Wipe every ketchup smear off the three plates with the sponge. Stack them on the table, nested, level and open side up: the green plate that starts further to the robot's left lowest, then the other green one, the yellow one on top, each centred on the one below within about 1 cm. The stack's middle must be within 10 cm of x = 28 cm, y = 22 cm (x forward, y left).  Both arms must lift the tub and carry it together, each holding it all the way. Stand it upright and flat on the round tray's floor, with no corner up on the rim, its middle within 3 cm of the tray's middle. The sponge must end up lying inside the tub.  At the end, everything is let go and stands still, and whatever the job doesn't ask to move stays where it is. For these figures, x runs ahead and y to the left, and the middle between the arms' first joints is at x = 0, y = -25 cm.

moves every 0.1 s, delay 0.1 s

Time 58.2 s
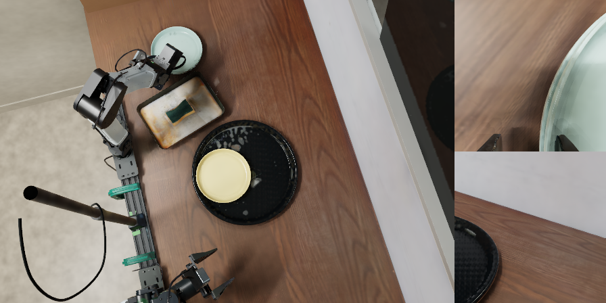C578 R504814239585506553553480417092 L443856399483589542552472581029

L512432506504507497500
L520443489502522498500
L532454478503537497500
L541468467502549497500
L542481460500554498500
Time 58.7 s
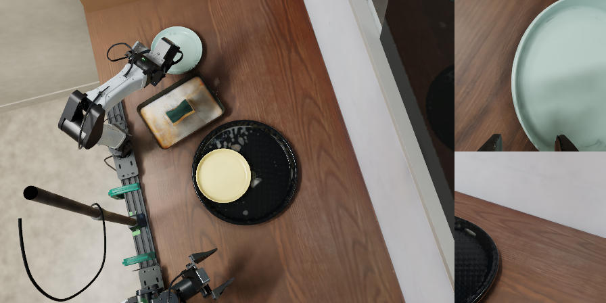C578 R504814239585506553553480417092 L449834394497587549570467563029

L539493453498556501500
L540497451498557501500
L540496450498558500500
L540496449498558500500
L540497448499558500500
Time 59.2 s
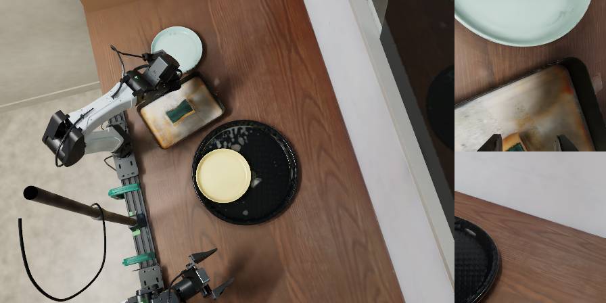C578 R504814239585506553553480417092 L460832378524588541594468513029

L540497446499558499500
L538498445499558498505
L538498445499558497505
L538500446499559497500
L538501446499559497500
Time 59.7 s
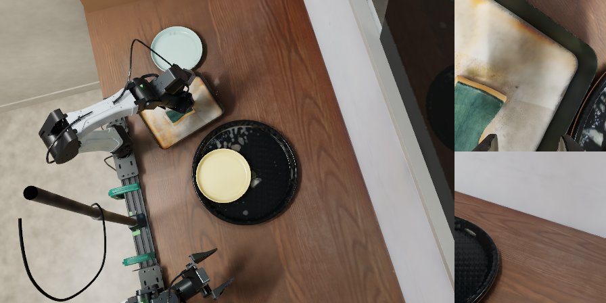C578 R504814239585506553553480417092 L473834358542590513578471445033

L539498447499558495500
L541495449499556493500
L537494454499550493500
L532494459498545493500
L526491468498535492500
